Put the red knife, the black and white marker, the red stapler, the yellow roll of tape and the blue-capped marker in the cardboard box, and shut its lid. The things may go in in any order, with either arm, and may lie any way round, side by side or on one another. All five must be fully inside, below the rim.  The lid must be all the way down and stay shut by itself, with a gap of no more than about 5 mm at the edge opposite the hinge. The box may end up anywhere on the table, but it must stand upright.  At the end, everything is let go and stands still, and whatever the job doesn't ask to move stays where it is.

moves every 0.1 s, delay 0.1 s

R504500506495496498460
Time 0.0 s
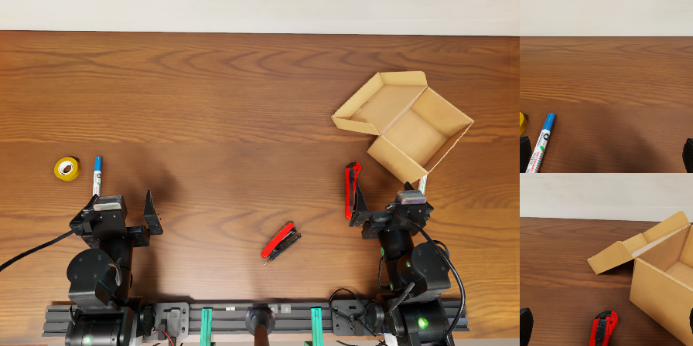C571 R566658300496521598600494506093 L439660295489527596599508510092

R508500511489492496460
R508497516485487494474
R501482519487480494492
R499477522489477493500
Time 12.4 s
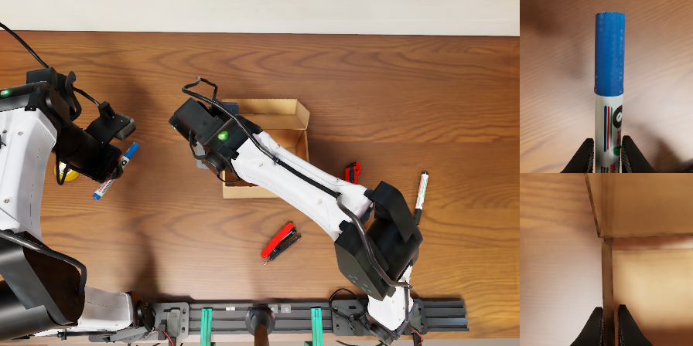C571 R486674324494592539600505505006 L432664307514599499588487455015

R506512500500501495494 L505487508505501499490
R504506500 L503491504504500499490
R504505500 L502494502
R503505499 L501497501
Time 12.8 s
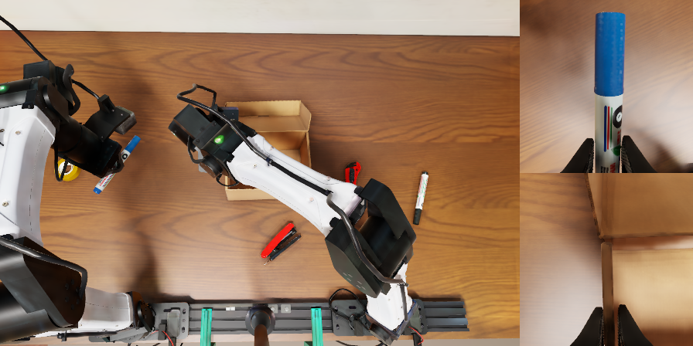C571 R487677324498592540600501505006 L433661309515599504588488453015

R503505499
R503504499
R503504500
R503504500499501499534
R503504499499500499534
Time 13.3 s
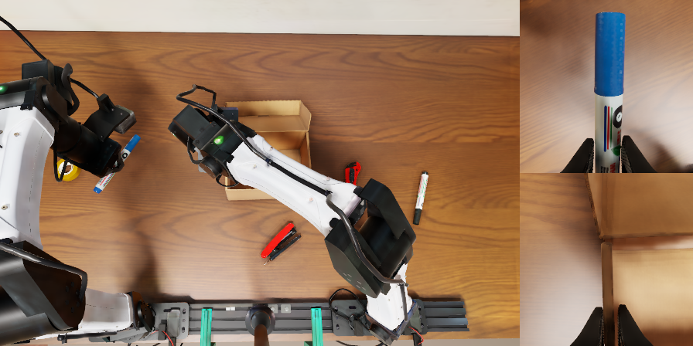C571 R487677324498592540600500505012 L434661310516599504587488453015

R501503499499500500521
R498496501
R497493502
R497494501
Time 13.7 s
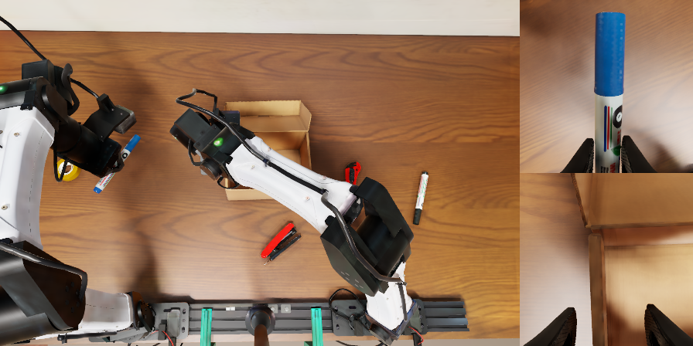C571 R488680323501592539600498504039 L434661310516599504587488453015

R496494501
R496494501
R496479502
R495464503
R493460505502500503500
R501458505501501504500
R513458502499501503500
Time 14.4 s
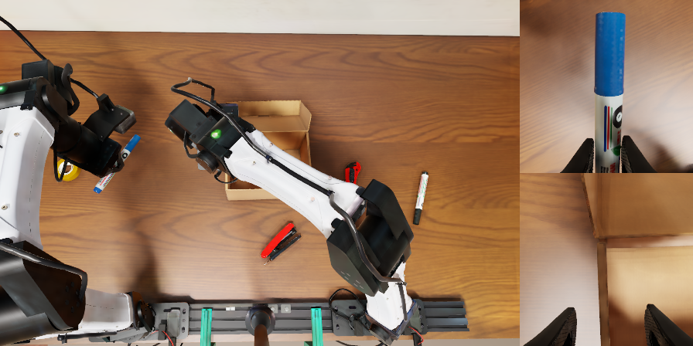C571 R488673323501592538600497504039 L434661310516599504588488453015

R516460502500501504500
R523463501501501506500 L512500500499505499490
R530470496501501505500 L525500500498510499490
R540481489498500503500 L535500501498513498490
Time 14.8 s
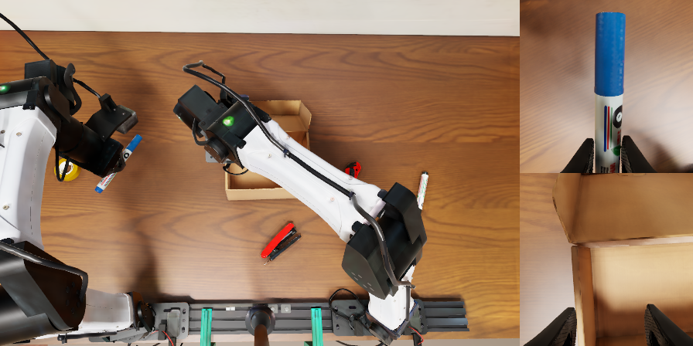C571 R494665323501593537600498502039 L436661310516599503586488451015

R544491487496500501500 L538500503499514497490
R543495487496500502500 L538500504499514497490
R541495487497500502500 L539500504498515497490
R541493487497499502517 L540502504497515497490
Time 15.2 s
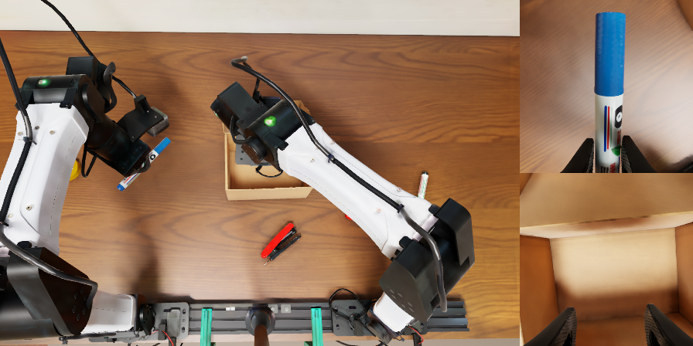C571 R509663320503594533600498499039 L449660309518598500577486438015

R540493487497499503517 L540505505497515496490
R540494488497499503508 L540508505496515496490
R540495487497499502500 L540507504496515497490
R540496488497498502500 L540507504496516497490
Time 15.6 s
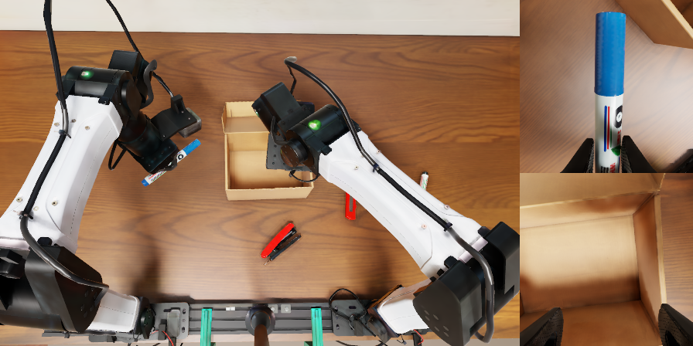C571 R524662316503596529600498496056 L462659310520598496565483426015

R540497487497498502500 L540507504496516497490
R541497487497498502500 L540507504495516497490
R540497486497497502500 L541508504495516497490
R540499486496497502500 L541508504496516496490
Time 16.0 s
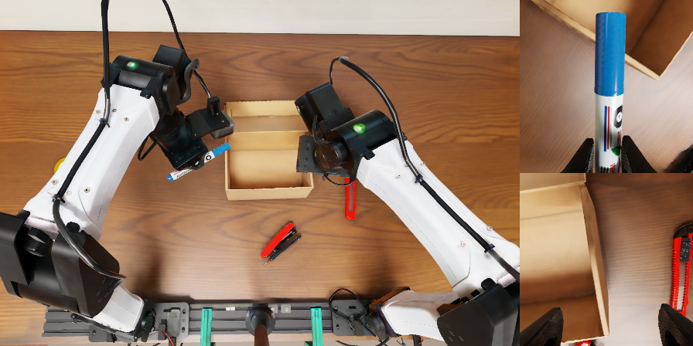C571 R538662314503596527600499493056 L476659310521597490551480416015

R539502485495497501500 L541508504496516496490
R537510484495497501500 L541508504496516497490
R534516484495497502500 L542508504496516497490
R529525485495497502500 L541509503496516497490
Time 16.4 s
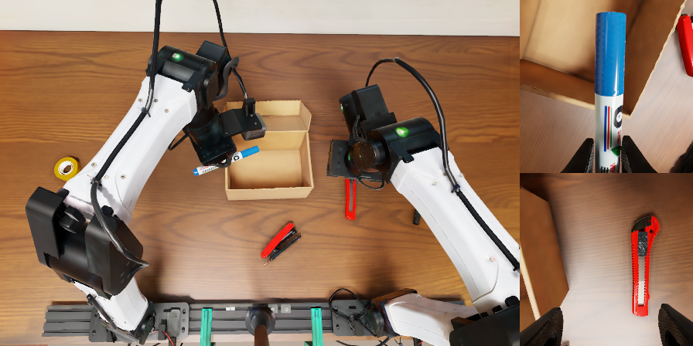C571 R552663311504597523600498491056 L490659311522596484536477409015

R521526491497497502500 L538510503496515497490
R512521492497496502500 L528510503496512498490
R508518493498497502500 L521515503496511498490
R505518495498497502500 L517517504496510498490
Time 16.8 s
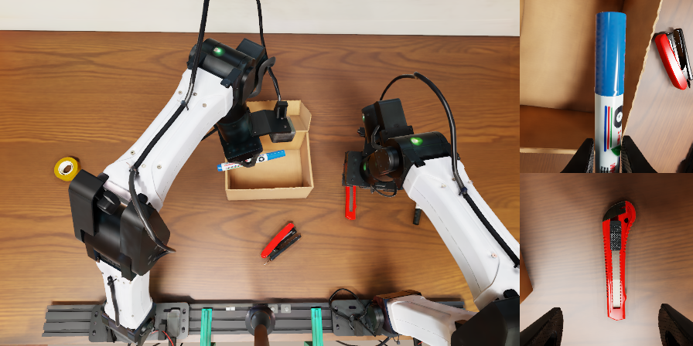C571 R560671309504598519600498491056 L501659311521596479522475406015

R505519494498498502500 L516519503496510498490
R504517494498499502500 L514519502496510499490
R503516494497499502500 L512517501497509499490
R501512495497499502500 L508514501497506499490
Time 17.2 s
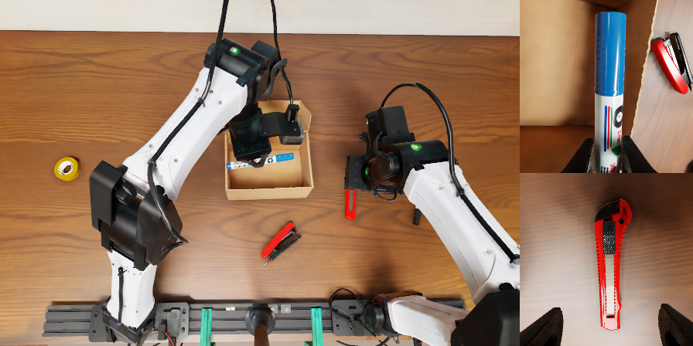C571 R562676308504598520600498491056 L505661312521595476514473405015

R500512495497499502500 L506515501497505499490
R500513495497499502500 L504517502497505499490
R500515495497499502500 L504519502497505500490
R500515495497499502500 L504521501496506500490
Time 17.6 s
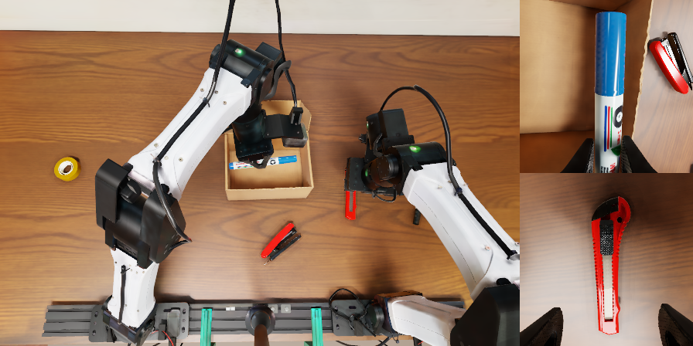C571 R563678308504598519600498491056 L506662312521595475510473404015

R499513495497499502500 L504521501496505500490
R499510495497499502500 L503518502497504500490
R499508496497499502500 L503516502497503500490
R499507496497499502500 L503515501497502500490
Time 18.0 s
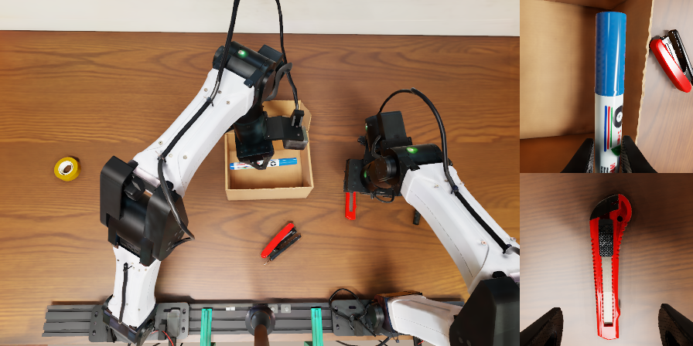C571 R563680308503598518600498491056 L507664312520594474507472404015

R499506496498499502500 L503515501497502500490
R499505496 L503515501497502500490
R499505496 L502512500497502500490
R499504496 L501507500
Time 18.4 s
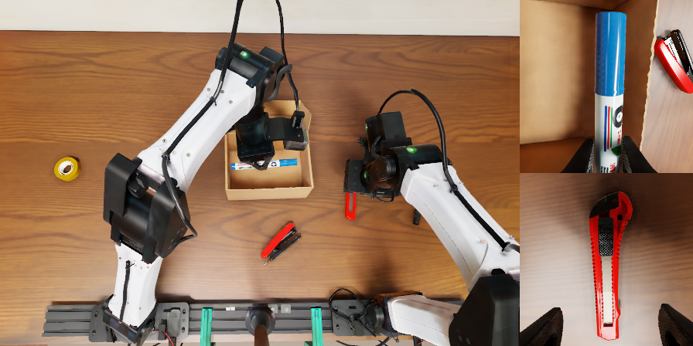C571 R563681308503598517600499491056 L507666312520594472506471405015

R499502498 L500503500
hold
hold
hold
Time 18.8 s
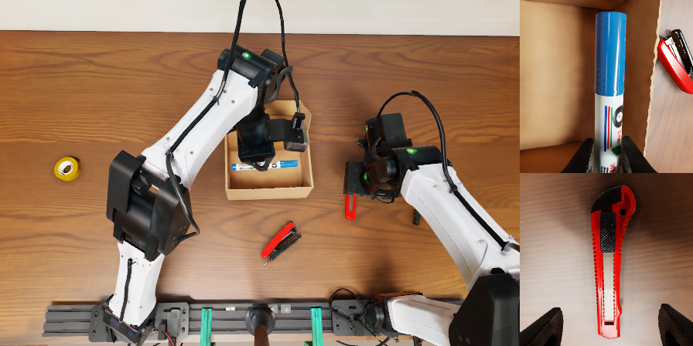C571 R563681307501599517600500492056 L507667312520594471504470405015

hold
R500512499 L502510498498500502490
R500523498 L506519496497500503490
R501533495 L506531495497501503490
R501537495497501499500 L504537494497500503490
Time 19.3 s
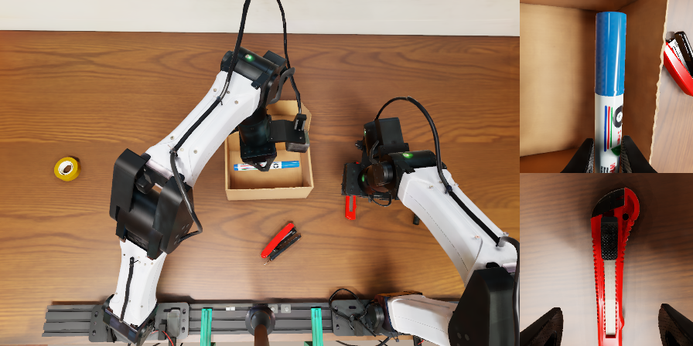C571 R563686307501598519600500492056 L509670313520594471503470405015

R500531497 L499539494497499503490
R500523498 L497538495497498503490
R500512499 L496538494497498503490
R500505499 L496538495497498503490
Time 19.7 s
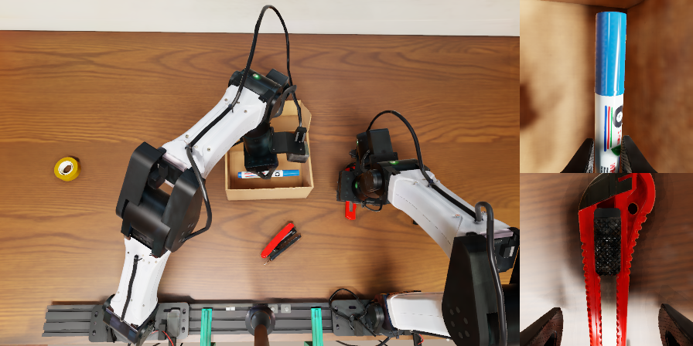C571 R563696307501599516600500492056 L510683312519594471502470405015

L496533494497498503490
L497527494497499503490
L497519495498499502490
L498515496
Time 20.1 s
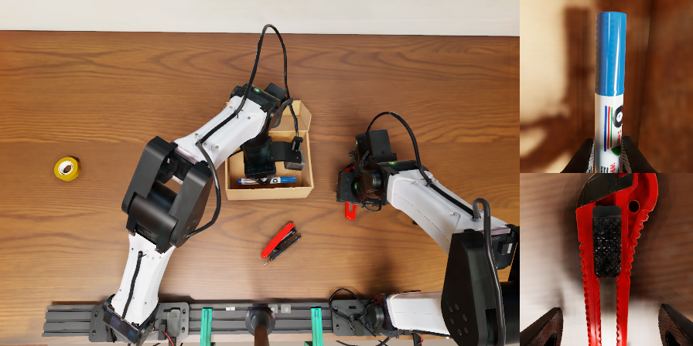C571 R563697307501599516600500492056 L510693312518593470503469405015

L498510496498499502490
L498507496498499502490
R500500500500500500460 L498505496498499502514
R500500500500500500460 L498503496499499502511
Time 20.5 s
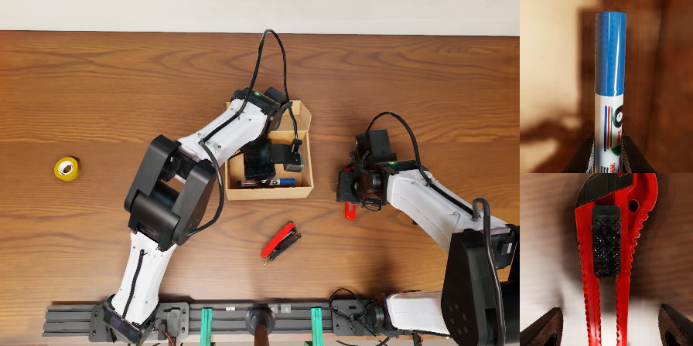C571 R563697307502599516600500491045 L510695312518593469503468405016

R499500500500500500466 L498503496499499502508
R498500499500500501474 L498503496
R499500500500500501474 L498502497
R499500499500500501474 L498501499
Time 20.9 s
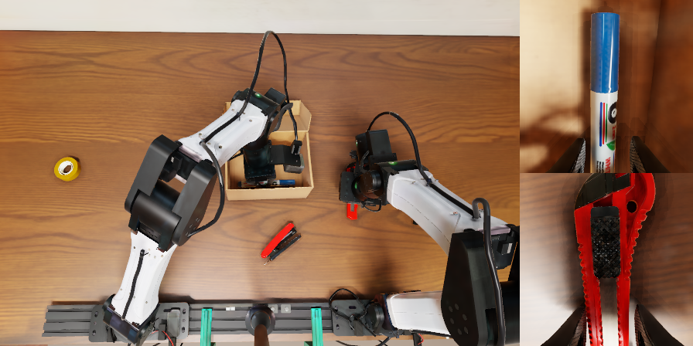C571 R563697307503599516600499491027 L510696311518593469503468405026

R499492499 L501485503
R499483499 L505468507
R499476501500498501490 L507455511503500498500
R498470506502495501490 L509450515507500495500
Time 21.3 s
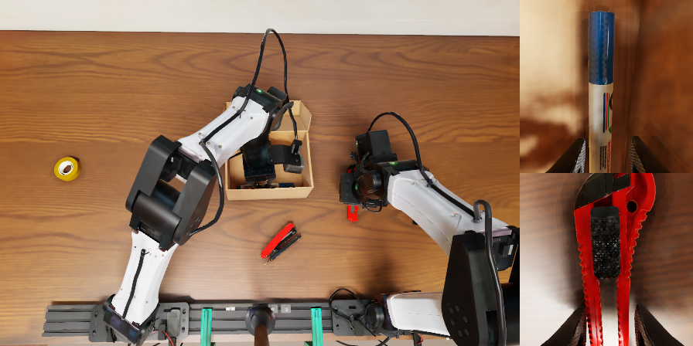C571 R564696304503599513600499491027 L509691310515592465505464407026

R497465514506493501490 L505448510507500496500
R497467517508494501490 L506453510508500495500
R498468517508492501490 L504447512509495496500
R499469514506490501490 L501441509509491497500
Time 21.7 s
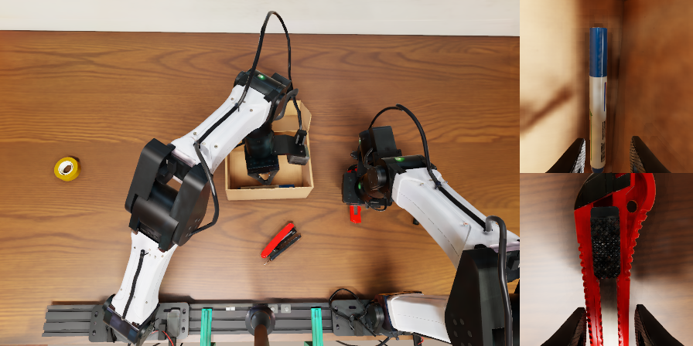C571 R563691304501599511600499495027 L510682310515592465505464407026

R500466514506488500490 L499434510509487498500
R500470515507490500490 L500445511510490498500
R500467515507488501490 L487457511510489498500
R501463512506486501490 L472468508508487500500
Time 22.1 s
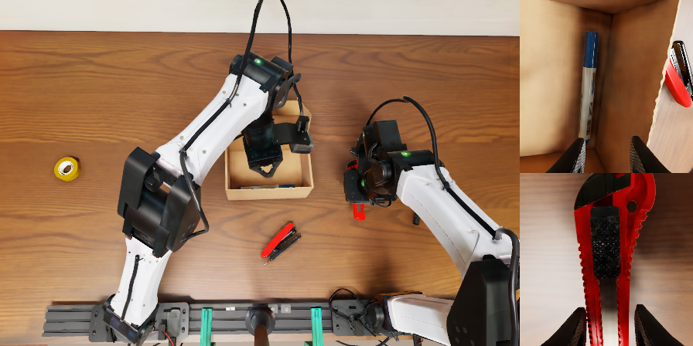C571 R563686304500599511600499504027 L510670311518593469514466407026

R500457514507483501490 L458474505507486502500
R500454515508481501490 L452479507507485503500
R498455514508480501490 L451484506507486503500
R498457513508480501490 L452486505507487503500
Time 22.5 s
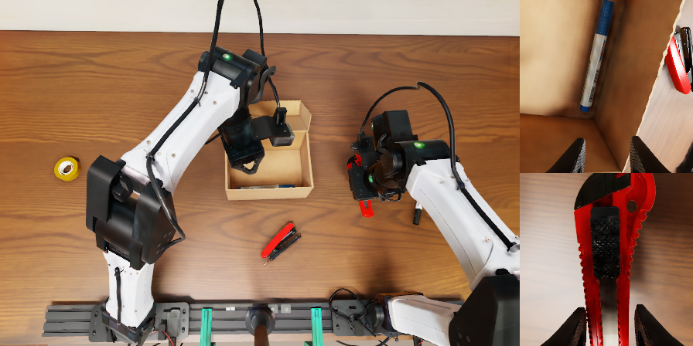C571 R563678304498599510598500518027 L499666311520594474528469409026

R495460513507480502490 L452486505507487503540
R494462512507480502490 L452486505507488503540
R491465512507480502490 L452486506507488504538
R489467512507480501490 L452487506506488504520
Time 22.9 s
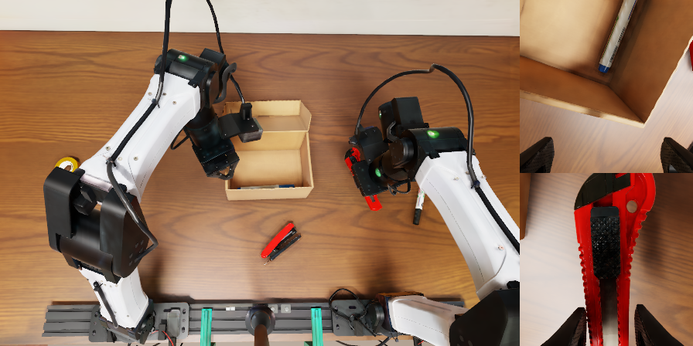C571 R561670305495599510593501536027 L484666312520595478542471414070

R485470512506480501490 L452488507507488504509
R482474511505480501490 L452489506507488504500
R477479511504479501490 L452490505507488505500
R475483510503479501490 L452491505506488505500
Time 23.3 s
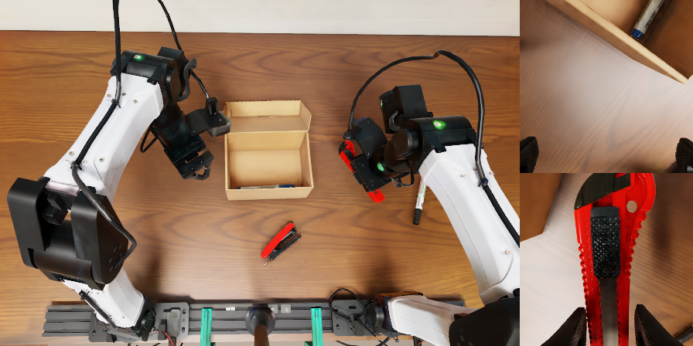C571 R558664307492599511586501551027 L470666313520596482555474420084

R472485510503479501490 L452493505506489505500
R471486511504480502490 L451495505506489505500
R470488511503480502490 L451496504506489505500
R469489510503480502490 L452495504506490505500
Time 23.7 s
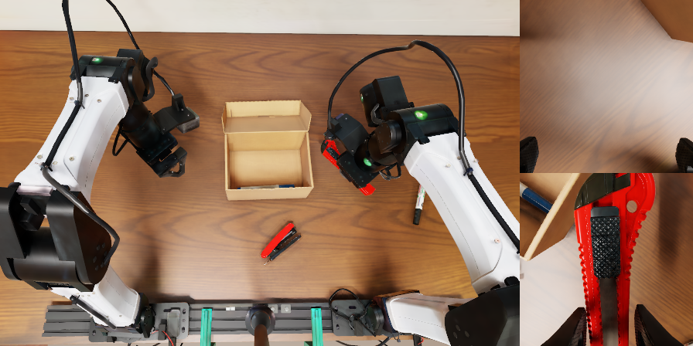C571 R550663309490599510574501567027 L456668315519597486567477429084

R468489510503480502490 L452495503506490505500
R468489510503481502490 L452496503506490506500
R469488510503481502490 L452496503506490506500
R469489509502481502490 L452496503506490506500
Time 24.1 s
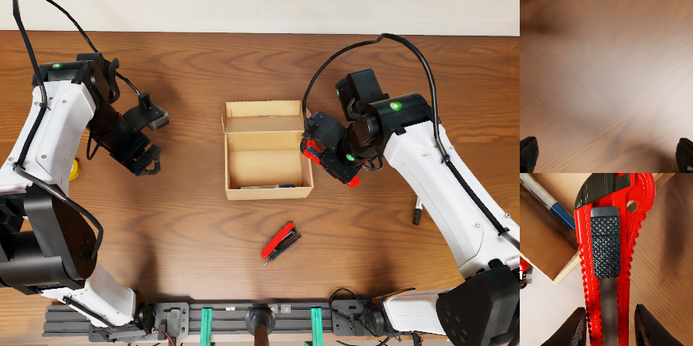C571 R541663312488599508561501579027 L442670316518598491577480439084

R469489509502481502490 L452497502505490506500
R468489509503481502490 L452499502504490506500
R468489509503480502490 L452501502503490506500
R468489509503480502490 L452503502502490506500
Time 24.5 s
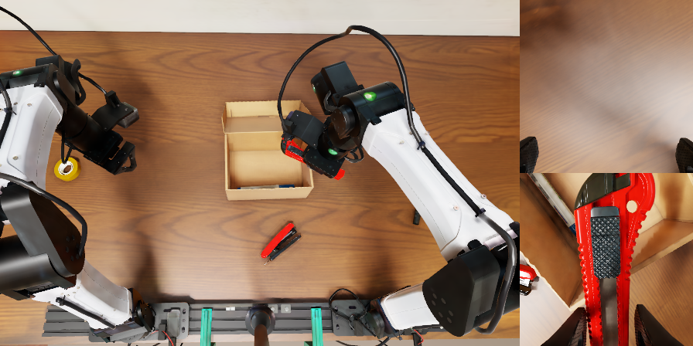C571 R532663314487599505547501589027 L428671317515599497585485449084

R468490509502480502490 L451505503502490506500
R468490508502480502490 L450504505502489506500
R467490508502480503490 L449501507503489507500
R468490508502480503490 L448499509504489507500
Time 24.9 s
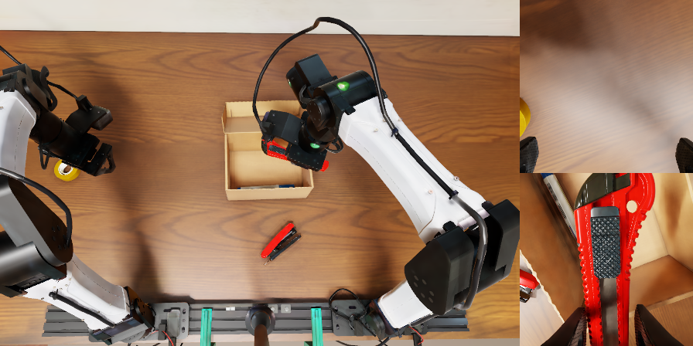C571 R523663316486599503530502595027 L414675316513599498591487461084

R471494507502480503490 L449498509504489507500
R475496505502482502490 L452498509503489507500
R481496503502485502490 L461496508503491507500
R486497503502487502490 L467498507503492506500
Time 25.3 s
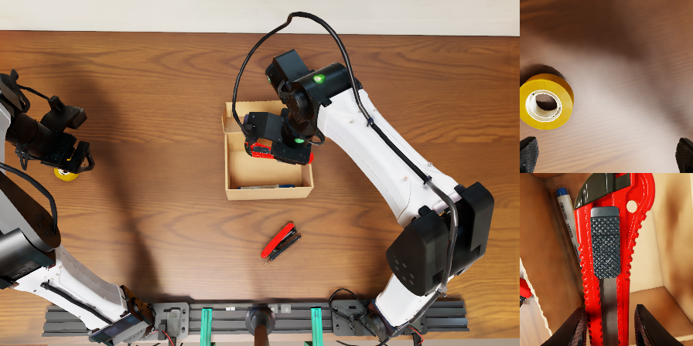C571 R516664318486599500514502599027 L402678318510599501595490472084

R489497503502488503490 L470499506503492506500
R489498503502489503490 L472500506503492506500
R489498503502490503490 L474499505502493506500
R489497503502491503490 L477497505502494505500
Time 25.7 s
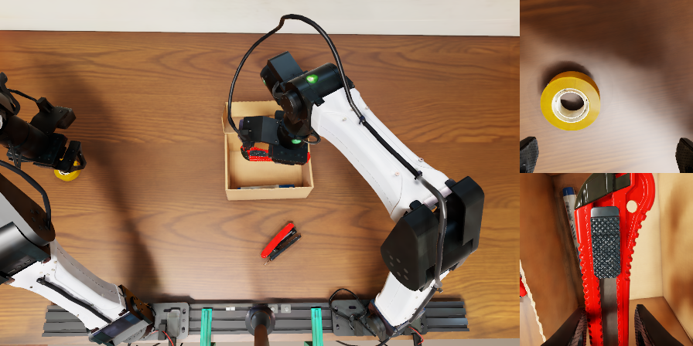C571 R515666318486599498505503600027 L396681319508600503597492478084

R490496503502493503490 L480495504502495505500
R491496502502494503490 L482495505502496505500
R491496503502494503490 L484497505502496505500
R491497502502494502490 L485500504502496505500
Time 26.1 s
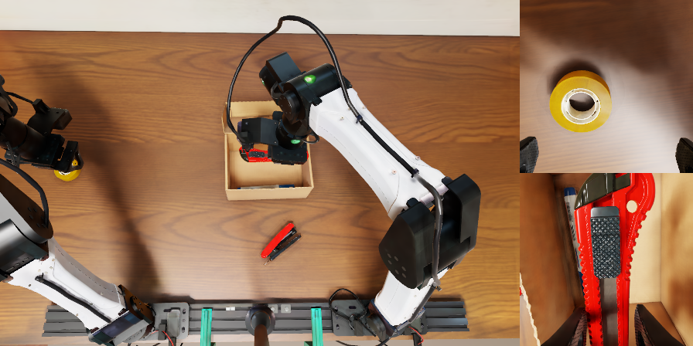C571 R514667318486599498501502600027 L394682319507600503598493482084

R492499501501494502490 L486501503502495505500
R492498501501495502490 L488501499501496504500
R493497501501496502490 L491501496499497503500
R493497501501496502490 L491500495499498502500
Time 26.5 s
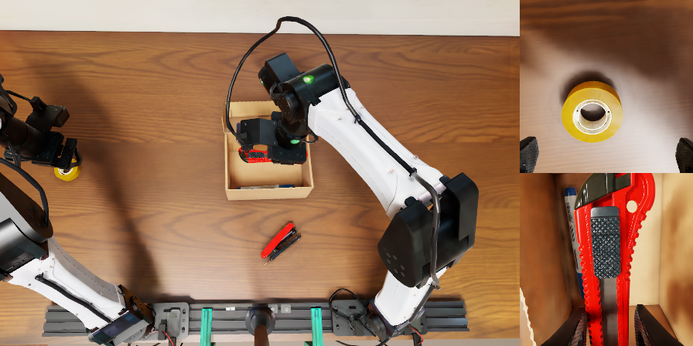C571 R514667318486599498499502600027 L392683321505600506599496484084

R493497501501496502490 L491499496499498502500
R493496501501497502490 L491499496499498502500
R493496501501497502490 L491499496499498502500
R493496501501497502490 L493499497
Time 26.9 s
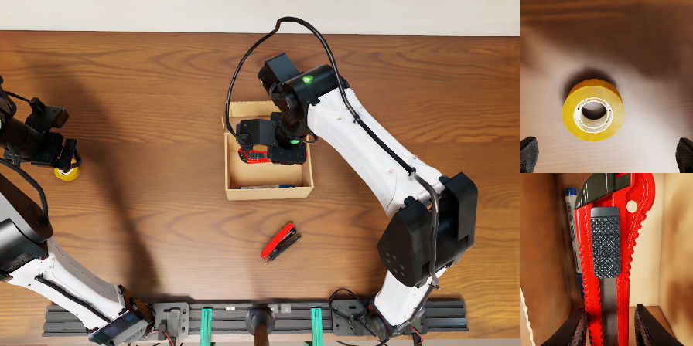C571 R514667318486599497497502600027 L392683320504600506599497485084

R495496502502498502490 L495499499
R496496503 L498499500
R498496502 L498499501
R499496501 L499498501
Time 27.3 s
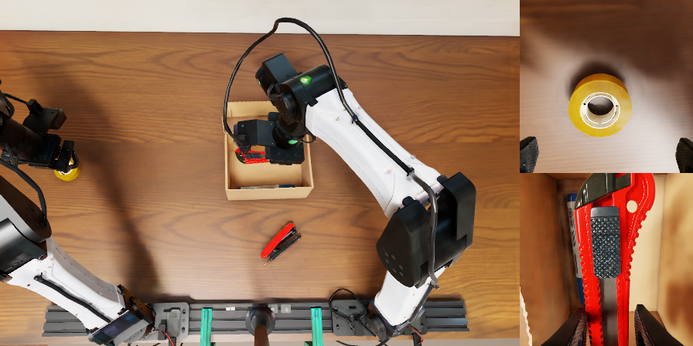C571 R513667318484599498495502600027 L390683319503600505599497486084

R500497500 L499498501
R500498500 L499498502
R500498500 L499498502
L499498502
L499498501
L499498502
L500498501
hold
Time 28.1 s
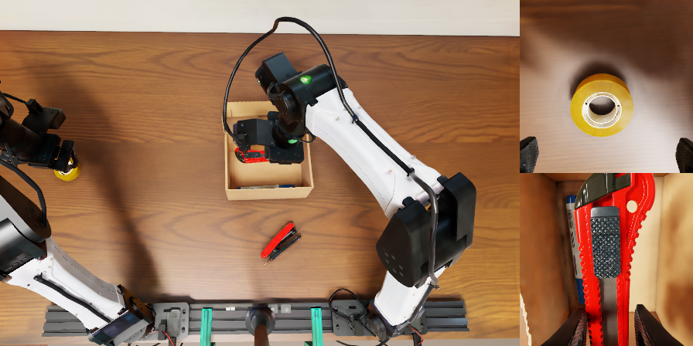C571 R512667318484599498495501600027 L390683320503600505599498486084

hold
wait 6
R500510499 L499510500
R500522497 L498520500
R503537492 L499532499
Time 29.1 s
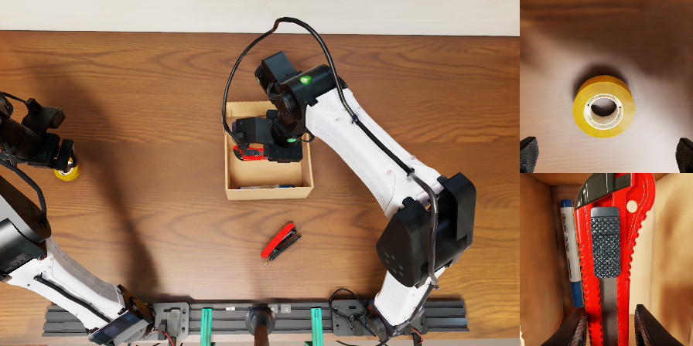C571 R511668320482598501495498600027 L389683321502600507599499486084

R506546488495500497490 L502544494497500498500
R507548489495500497490 L504542491495500497500
R507551490495500497490 L505533491496500497500
R507551489494500497490 L504521492497500498500
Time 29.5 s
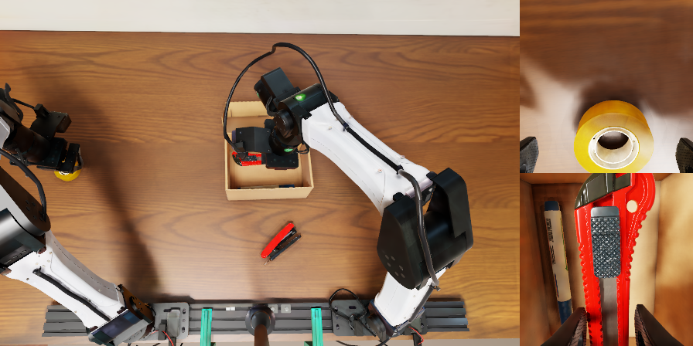C571 R510678320481598504495495600027 L388693322501600507599500486084

R508551488493500496490 L503513493
R509545487492500495490 L503511493497500499500
R509539486492500495490 L503511493
R508530488493500496490 L504511493
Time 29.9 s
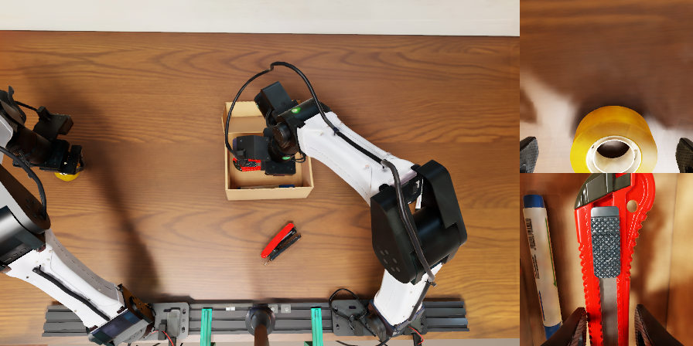C571 R510687320481598504495495600027 L388694322501600507599500486084

R508525488494500496490 L504511493
R508522488494500496490 L503509494
R508522488493500496490 L502506496
R507521488494500496514 L501502498500500500460
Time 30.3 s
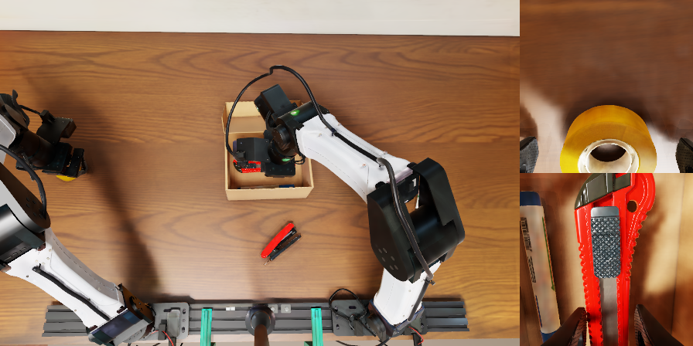C571 R510688320481598504495495600027 L389696320502600505599498486084

R507521488494500496511 L500501499500500500460
R507518490494500497509 L500499500500500500460
R504511494496500498500 L499499500500500500460
R502505497 L499499500500500500460
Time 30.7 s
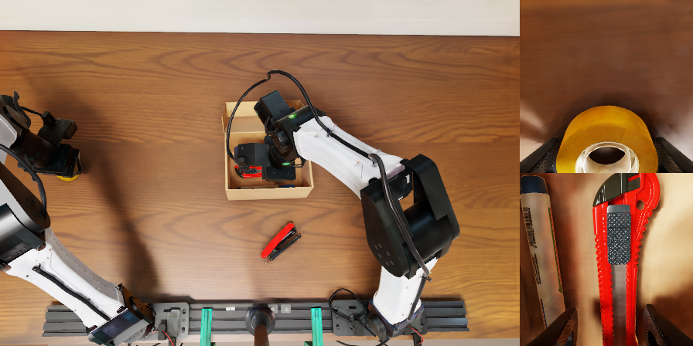C571 R512693318483599499494500600038 L390697320503600505599498486055

R502502498 L499499500500500500460
R499485503 L502482500
R496469507 L506466500500502500490
R493446511 L519449502501509500490
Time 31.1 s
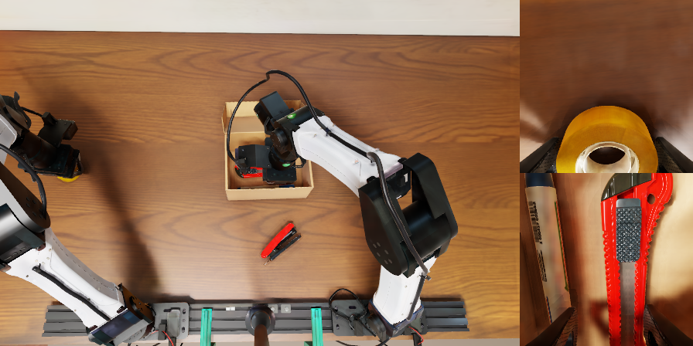C571 R513692316485599496494504600038 L391697318505600502599496486055

R490430517506501503500 L527433511505516503490
R492429514506509504500 L535422516508522504490
R493430513508518504500 L540420518509525504490
R504437509508524504500 L536433514508523503490
